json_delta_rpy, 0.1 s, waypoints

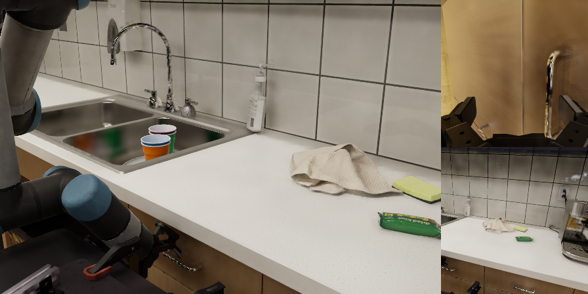R 268 -421 -131, 58 0 -81, 81 0 58, 85. Camera -258 -1106 429, 68 67 -31, 70 -71 0

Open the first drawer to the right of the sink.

{"arm": {"position": {"x": 6.2, "y": -0.3, "z": -7.9}, "rotation": {"roll": -0.1, "pitch": -0.1, "yaw": -0.1}}}
